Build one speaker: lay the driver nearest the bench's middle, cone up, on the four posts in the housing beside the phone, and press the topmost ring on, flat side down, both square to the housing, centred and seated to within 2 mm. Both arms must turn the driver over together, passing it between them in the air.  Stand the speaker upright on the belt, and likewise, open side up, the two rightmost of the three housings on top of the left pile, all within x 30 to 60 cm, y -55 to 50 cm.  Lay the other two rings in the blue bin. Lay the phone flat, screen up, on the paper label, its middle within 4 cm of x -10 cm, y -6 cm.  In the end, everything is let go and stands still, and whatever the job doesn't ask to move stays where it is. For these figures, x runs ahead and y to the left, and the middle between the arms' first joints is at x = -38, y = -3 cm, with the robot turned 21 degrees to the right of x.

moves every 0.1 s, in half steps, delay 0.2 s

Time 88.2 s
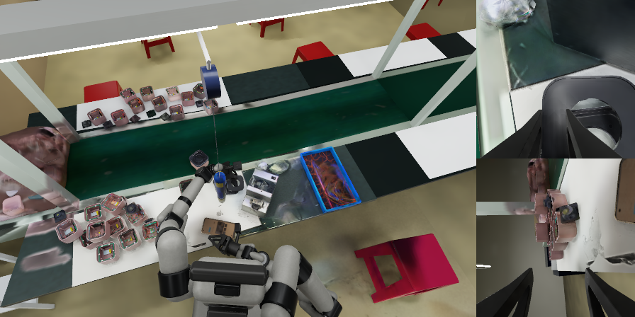C559 R472800326411520540520598496048e580763257 L502814410564577507504506400020e438750325

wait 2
Le509526487
Le522548474
L500504500e530554470
L507514489
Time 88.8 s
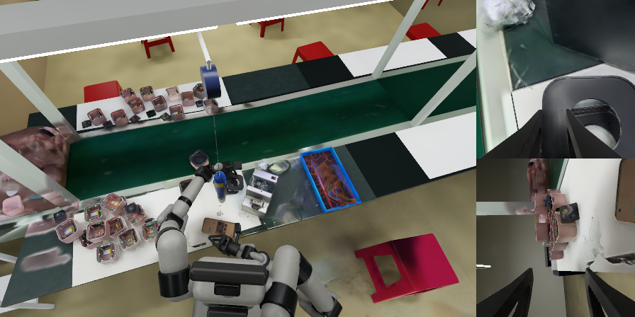C559 R472800326411520540520598496048e580763257 L501813411563577507503506400020e438751324

L502506496
L489496509
L488494507
L492498503
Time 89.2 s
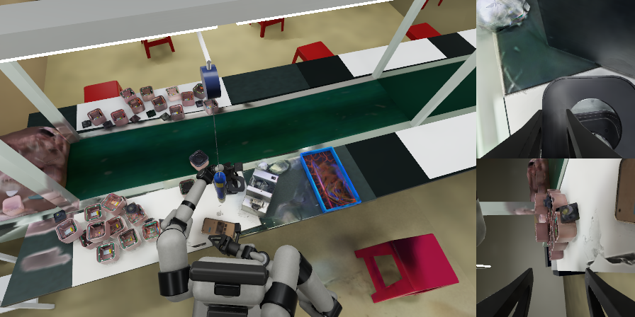C559 R472800326411520540520598496048e580763257 L503815409564577506503505400020e441756322

L500502498
L498506498
hold
hold
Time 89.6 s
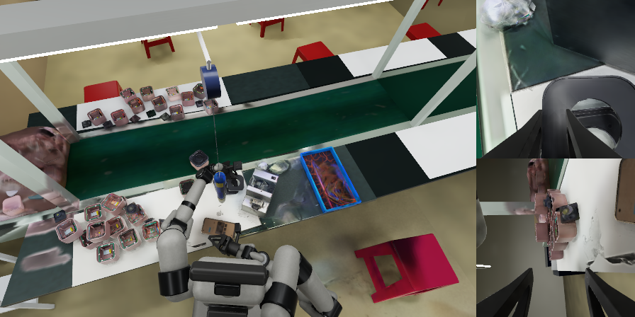C559 R472800326411520540520598496048e580763257 L502814410564577507503506400020e442757321

hold
hold
L490496495500498496490
L479492489500498494490
L471492486499496492490
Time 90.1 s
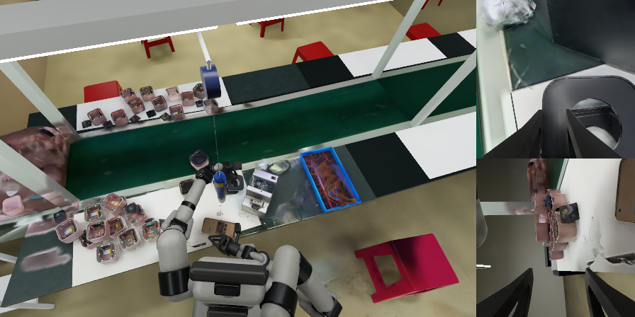C559 R472800325411520540520598496048e580763257 L502813410564576507504506400021e441758321

L465498486497494492490
L471498484497496490490
L473496484497496490490
L473494484499496492490
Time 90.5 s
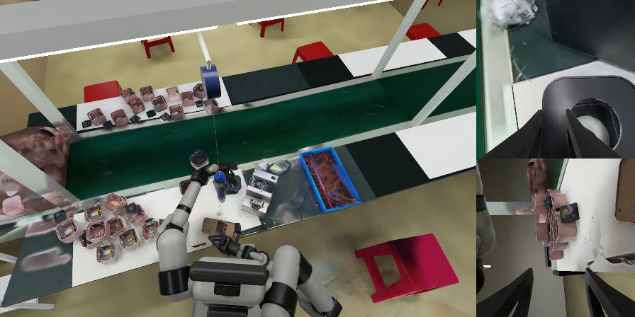C559 R472800325411520540520598496048e580763257 L497811408569572509507505400021e437760316

L473496484500496494490
L475498482498496494490
L473500480498496494490
L473498480498496494490
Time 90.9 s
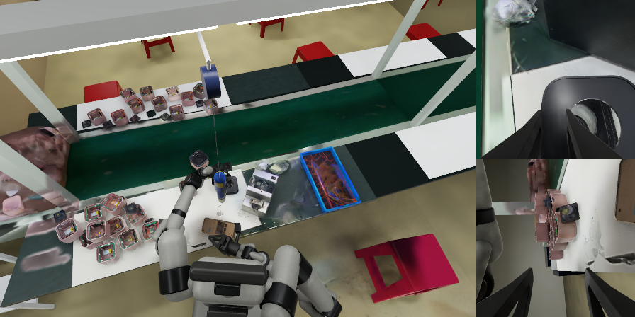C559 R472800325411520540520598496048e580763257 L493809406572569510509505401021e433763312

L473498480498496494490
L473498482498496494490
L473498480498496494490
L481502483
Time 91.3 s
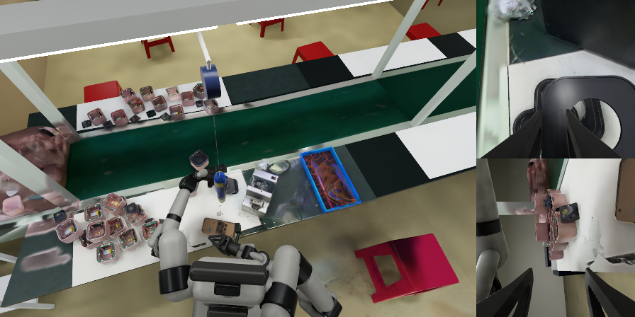C559 R472800325411520540520598496048e580763257 L488808402575566512512504401021e429765308

L483502483500498496490
L481498481500498494490
L475498480500498494490
L474500478498498496490
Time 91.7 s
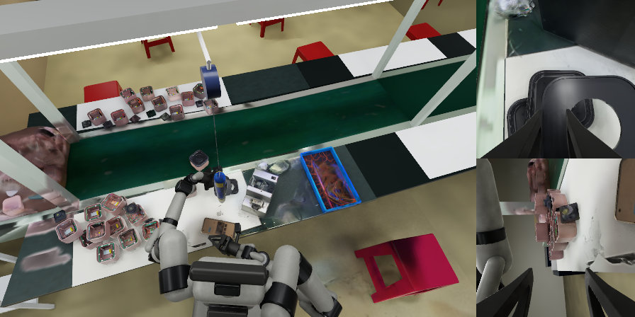C559 R472800325411520540520598496048e580763257 L484808399576563513515503401021e427766304

L478500475498498496490
L478498477500496496490
L476500478500496496490
L483502481
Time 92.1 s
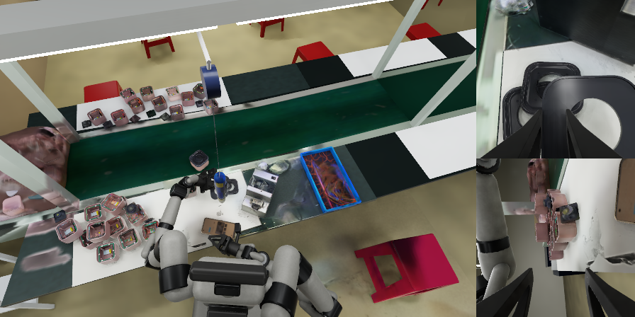C559 R472800325411520540520598496048e580763257 L479807395578561515517502401021e423768298

L483502481500498496490
L483496479
L478500475498496496490
L480500473
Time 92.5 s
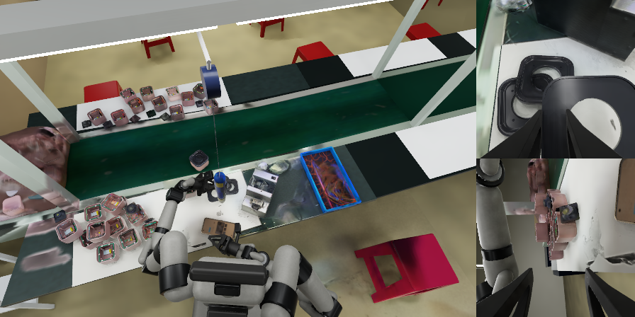C559 R472800325411520540520598496048e580763257 L475807392579559516519501402021e422769294

L482500473500498496490
L480500473498498496490
L480502473498498496490
L487500481
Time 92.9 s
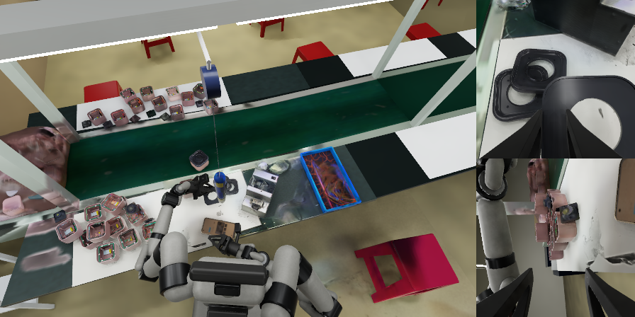C559 R472800325411520540520598496048e580763257 L471806388580557518521500402021e419769288

L487500479500498498490
L488498475
L484500473498496498490
L484504471
